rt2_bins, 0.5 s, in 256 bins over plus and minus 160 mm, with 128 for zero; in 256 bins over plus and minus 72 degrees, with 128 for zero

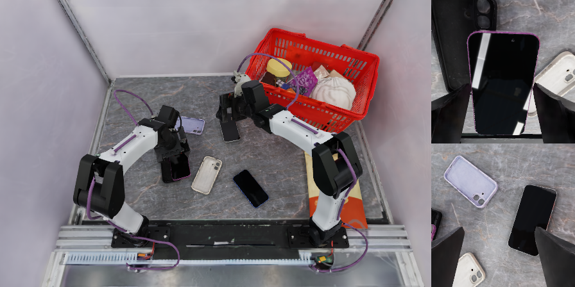R 429 -4 165, 64 55 -54, 46 -83 -31, 82. L 286 191 78, 26 -6 -96, 28 -95 14, 71. Camera -155 11 968, 49 3 -87, 1 -100 -3

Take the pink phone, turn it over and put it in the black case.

0 127 128 128 128 128 128 0 126 130 120 129 128 126 70
